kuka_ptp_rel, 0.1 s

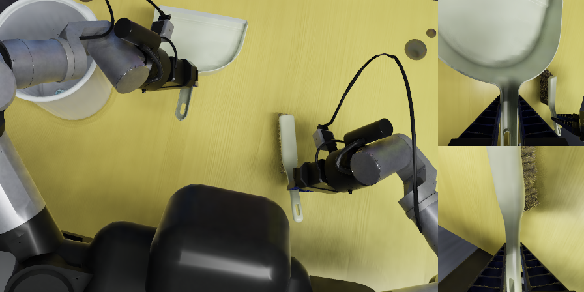R joints -31 -65 40 -110 -90 71 -61, 250 -166 94, -12 48 -87, 9 -87 -49, 22. L joints 63 156 53 -105 124 23 41, 418 107 196, 23 -39 -89, 12 -90 42, 26. Camera 80 -23 1300, 19 4 -98, 19 -98 0

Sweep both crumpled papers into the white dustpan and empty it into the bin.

R: GRIP(0.0)
L: PTP_REL {A1 1.59, A2 1.55, A3 0.58, A4 -0.01, A5 0.62, A6 -0.83, A7 2.26}
L: GRIP(0.0)
